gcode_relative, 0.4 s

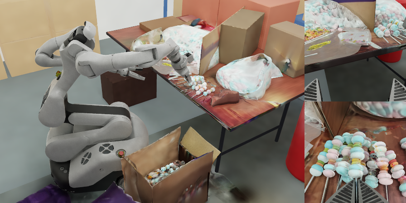R 630 61 664, 46 29 -84, 41 -91 -9, 2. L 341 267 625, 93 2 -35, 1 -100 -2, 119. Camera 165 -1605 1674, 11 82 -56, 99 -13 0

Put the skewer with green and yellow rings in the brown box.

T1 G91 G1 X0.5 Y-0.5 Z-0.3 A0.0 B0.0 C0.0 S0.0
